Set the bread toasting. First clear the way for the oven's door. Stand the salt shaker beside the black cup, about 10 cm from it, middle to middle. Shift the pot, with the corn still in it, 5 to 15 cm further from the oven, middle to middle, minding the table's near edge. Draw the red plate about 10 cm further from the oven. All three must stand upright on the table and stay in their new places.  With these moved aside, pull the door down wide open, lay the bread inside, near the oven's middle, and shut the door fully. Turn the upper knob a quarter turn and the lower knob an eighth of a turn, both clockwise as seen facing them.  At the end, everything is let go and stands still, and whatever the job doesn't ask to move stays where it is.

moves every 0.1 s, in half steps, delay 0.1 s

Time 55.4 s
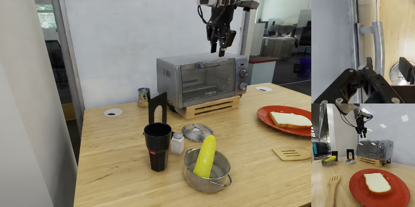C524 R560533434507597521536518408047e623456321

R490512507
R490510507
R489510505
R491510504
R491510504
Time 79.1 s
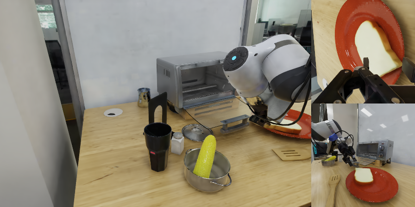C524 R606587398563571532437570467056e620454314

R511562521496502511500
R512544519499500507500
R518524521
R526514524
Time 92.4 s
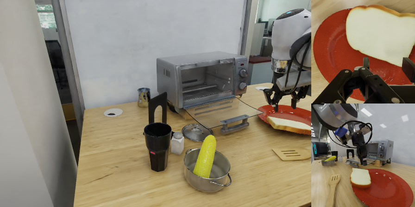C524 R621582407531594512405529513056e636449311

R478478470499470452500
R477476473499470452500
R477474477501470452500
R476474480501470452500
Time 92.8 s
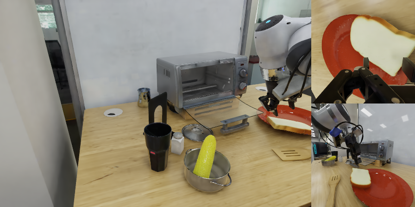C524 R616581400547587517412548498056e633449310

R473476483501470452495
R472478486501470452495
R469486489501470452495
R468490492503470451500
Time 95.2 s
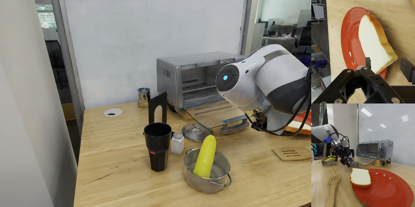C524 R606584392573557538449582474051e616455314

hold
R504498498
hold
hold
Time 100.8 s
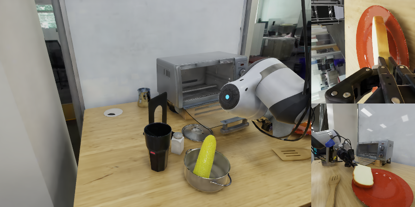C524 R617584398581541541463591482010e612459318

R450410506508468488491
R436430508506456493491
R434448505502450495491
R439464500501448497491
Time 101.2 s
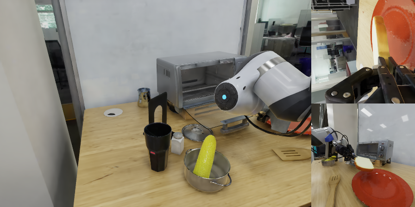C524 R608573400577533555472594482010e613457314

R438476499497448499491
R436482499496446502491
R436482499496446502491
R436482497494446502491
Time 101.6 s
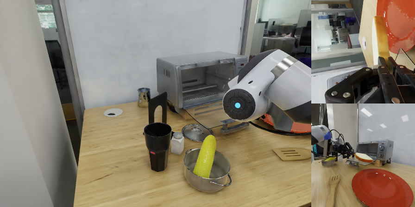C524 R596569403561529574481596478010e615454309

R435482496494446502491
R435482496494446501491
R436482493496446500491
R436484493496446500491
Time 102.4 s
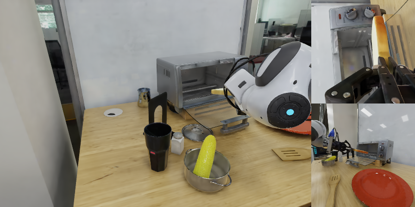C524 R571563407514526596498597474010e621450305

R492510517491474504491
R497514519491480504491
R499516522491484504491
R501516522492486506491
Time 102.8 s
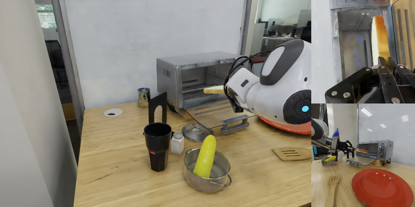C524 R567562411499526597503597474010e623450306

R500518520492488506491
R499522518491490504491
R501524517491492504491
R499526518491492504491
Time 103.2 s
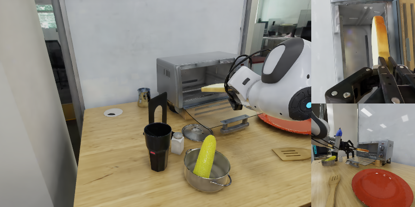C524 R565562414495525597504597475010e623450306

R499526518491492504491
R502526514489494505491
R506524508489496505491
R508522503489498505491
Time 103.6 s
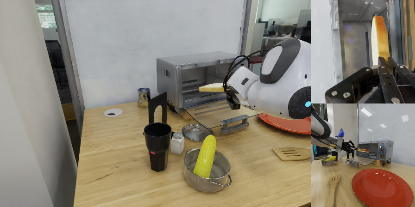C524 R564562417492525596504597475010e623451308

R509522500491498504491
R511522500491498504491
R511522500491500504491
R511516500493500503491
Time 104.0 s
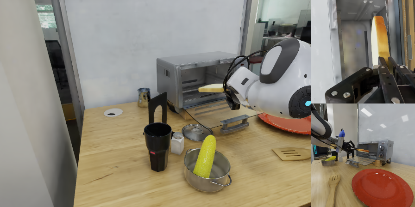C524 R564563417491526596504596474010e622451308

R506510499
R502504499
hold
hold
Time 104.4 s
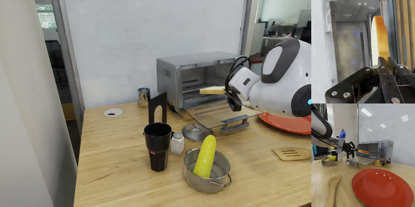C524 R565565417490529595503596471010e623451309

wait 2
R488502527497500499491
R478504555
R472506580
R467512595497500497491
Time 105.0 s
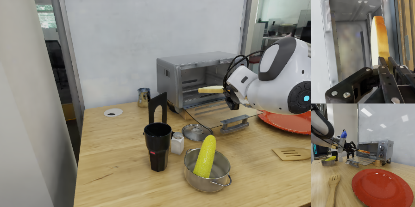C524 R564565420490530595502595470009e622452310

R465518600496500495491
R461520600495500493491
R459520601495498493491
R460518594495498493491
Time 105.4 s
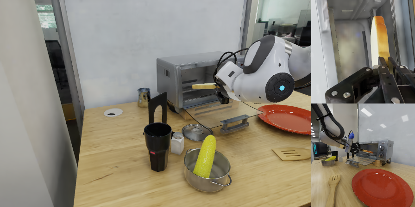C524 R559566435490532594501595468009e617457318

R468516573495498493491
R472516560497500493491
R474514551498500494491
R478512540
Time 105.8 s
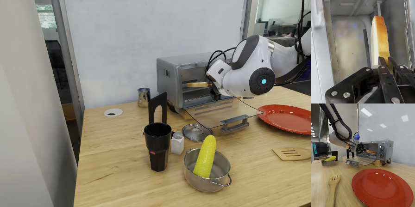C524 R556567445490533594502594467010e614462324

R481514537
R483514531
R484512529498502494491
R489510520498502494491
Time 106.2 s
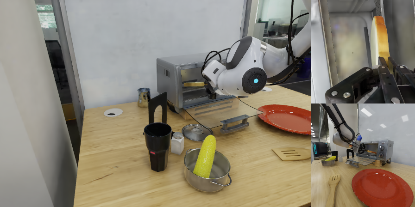C524 R554568449489533594502594467009e612465327

R490510517
R490510517
R490510517
R491510519
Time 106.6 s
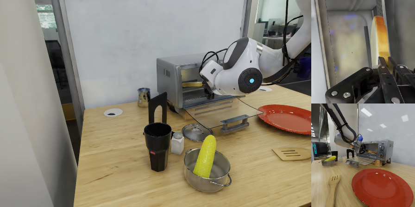C524 R552569452489533594502594467009e611467329

R491510515
R494508511
R496506506
R496504502
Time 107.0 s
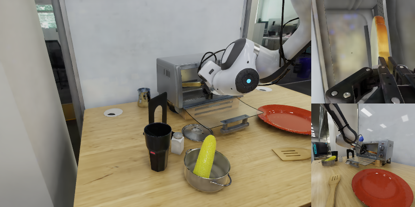C524 R552570454489533594502594467009e610468330

R496504502
R498504501498502496523
R497504499498502496523
R497504499499500498523
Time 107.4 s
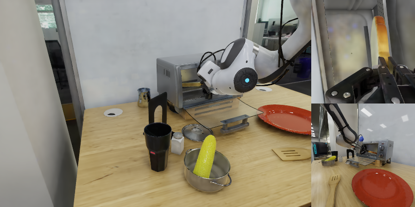C524 R552570455490534594503594466019e610469330

R497502497499500498513
R497500497
hold
hold
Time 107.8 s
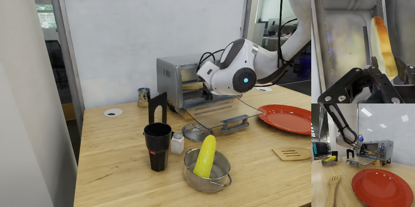C524 R551570454491534593504594466033e610469330

hold
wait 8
R503500481
R506502463
R508504444
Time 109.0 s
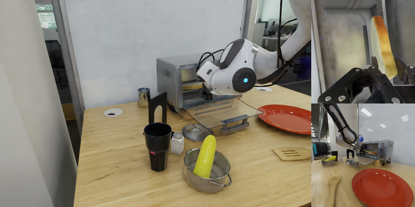C524 R551571454490535593504594466033e610469330

R513502429
R514490411
R512480397
R512478412503504503500
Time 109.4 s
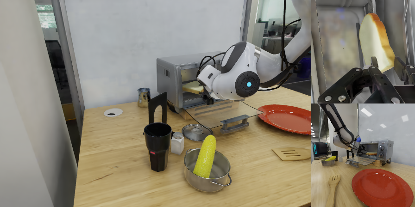C524 R550573447490536593506593464032e610467328

R513478405504504505500
R516476401504504505500
R518476405504504505500
R519478398503502503495
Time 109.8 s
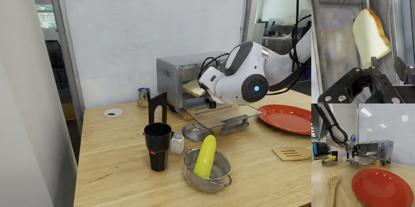C524 R549572435490537592506593464032e612462322

R521480393501498502495
R525482393
R529484391498494501492
R530486389498492501492
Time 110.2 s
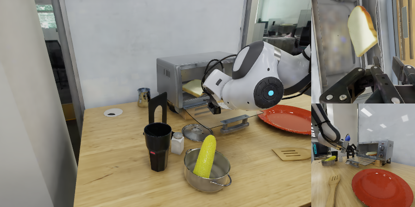C524 R549572421488539591508592462026e615457316

R532488388496490500494
R529486411498492501500
R526486410496490502491
R525488406496488500491
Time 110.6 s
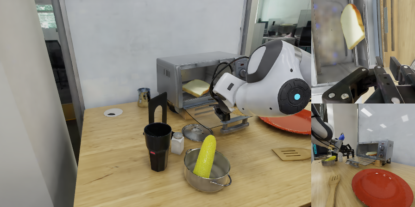C524 R551573408484542589512591459018e619453310

R522492395494484501493
R519490413496486500500
R521494412496486500493
R521500408494486501492
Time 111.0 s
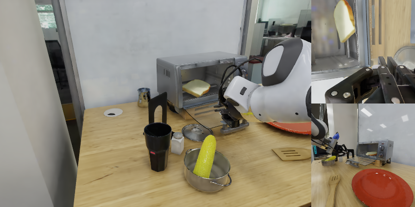C524 R553574396481546587515589456009e623450305

R519506404493484499494
R519528418496486500500
R516546436496488502500
R513566466500492504500
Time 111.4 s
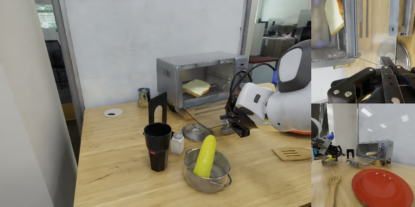C524 R555577385477550583521586454002e625448302

R509578490501496506490
R502560499502498506498
R491550510502498506498
R481536521503498507500
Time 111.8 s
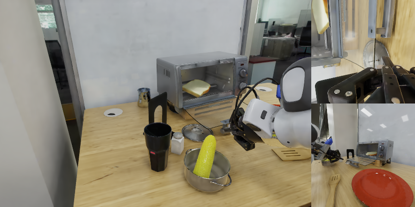C524 R557587382476552582523585453001e621450305

R475526533503498507500
R474524540503498507500
R477522543503500507500
R483520542503500507500
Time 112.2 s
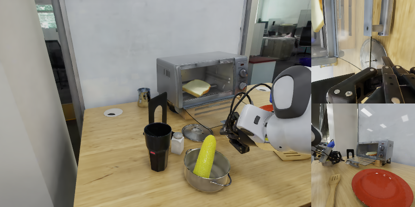C524 R555591385475552582523585453001e617453308

R486518537502500506500
R490514528502500506500
R491510524502500506500
R493510523502500506500
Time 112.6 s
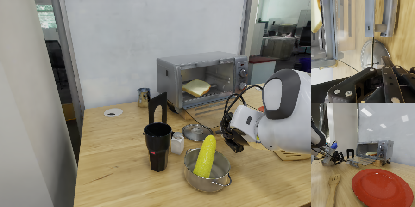C524 R553593388475551582522586453001e614455311

R491510526502500506500
R491510526502498506500
R493510525502498506500
R495508519502498506500
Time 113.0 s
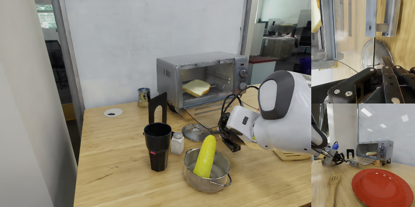C524 R552594391475551582523586454001e613457313

R497506514501500506500
R498504510501500506500
R499502507501500506500
R499502507501500506500
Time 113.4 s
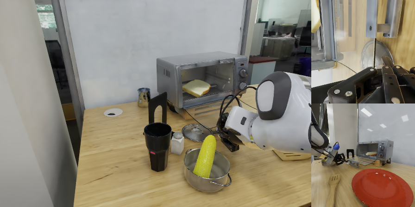C524 R551595392475551582523586454001e612457314

R499500507501500506500
R499500507
R500500504
hold
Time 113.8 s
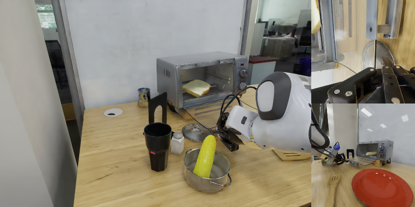C524 R552595393474551582520586454001e612457314

hold
hold
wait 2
R495476504
R491454510
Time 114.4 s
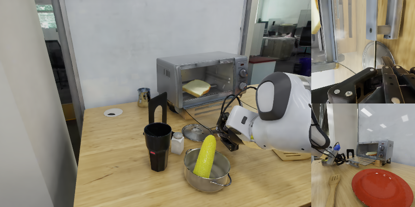C524 R551595393473550582520586454001e612457314

R490422513
R489390516
R485356526
R485336535
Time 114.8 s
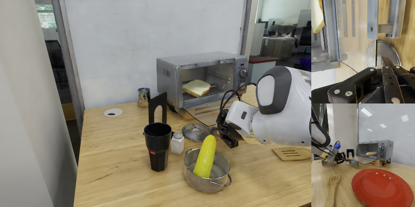C524 R551590393473551582520586453000e615455312

R482332549
R481338556
R478356569
R473370579
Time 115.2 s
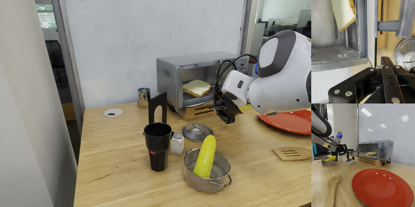C524 R547570400473550582519587454000e623450306

R467390591
R464404598
R463426599
R461446596
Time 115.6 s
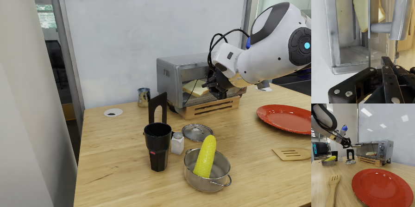C524 R543555411473549583519587455000e626449306

R469472570
R471486563
R472492556
R477496547496498495500
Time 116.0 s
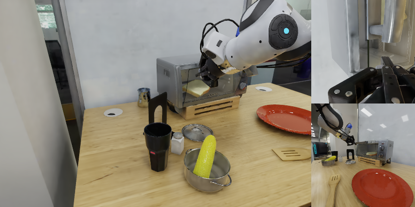C524 R539549421474548584518588456000e623451310

R479500542497496497500
R479502537495496498500
R486502528495496498500
R485502526494496496500
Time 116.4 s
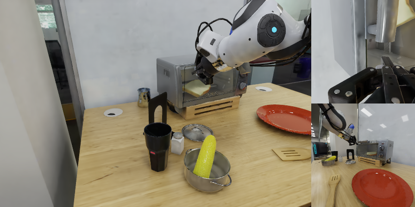C524 R536549427474547584518588456000e621453313

R486502523494498496500
R488502523494498496500
R488504523495498498500
R488504523495496498500
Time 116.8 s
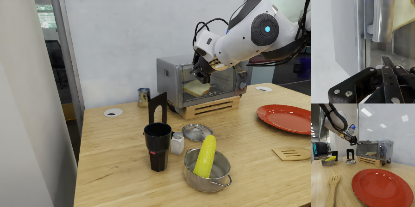C524 R535549430474548584519588456000e619455315

R488504523495496498500
R489502520495496498500
R493502514495496498500
R495502509495496498500
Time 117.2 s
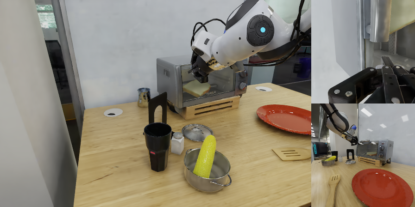C524 R534549432474548584519588456000e618456317

R495502504495496498500
R497500503495496498500
R497500503495496498500
R497500503
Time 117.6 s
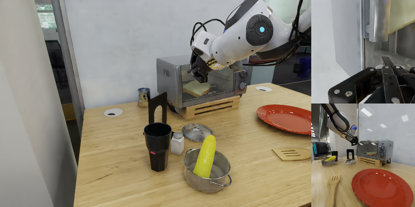C524 R534549433473549583519587455000e618456317

R497500503
R497500503
R497500503
R497500503
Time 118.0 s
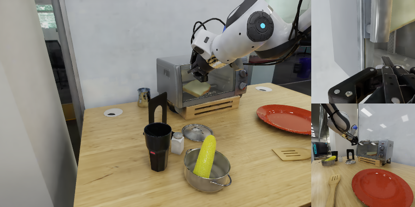C524 R534549433473550582520586454000e618456318

R497500503
R518498481
R539496459
R558496438
R560492432
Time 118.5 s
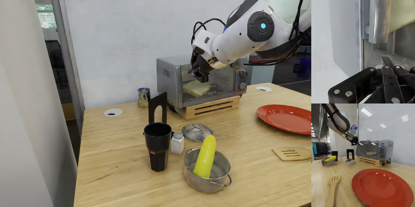C524 R535550432473551582521586454000e619456317

R579486431506504499514
R594482435512506497505
R608484438516508497500
R590484446514508498494
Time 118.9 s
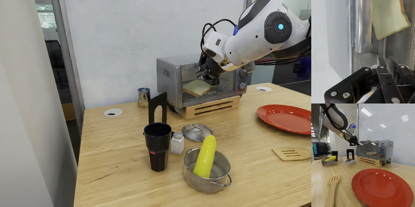C524 R545551426475550583524586455005e624452312

R590488467518510496510
R595488487525512493510
R603494501531512491508
R586494497526510495500
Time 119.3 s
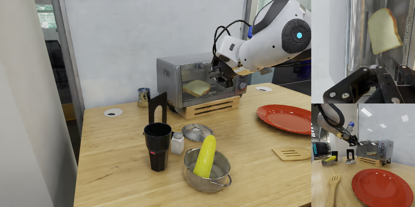C524 R555551426481545587527588461015e628449309

R587494499526510495510
R589490503528510494510
R597490508532510493509
R581490502526506495500
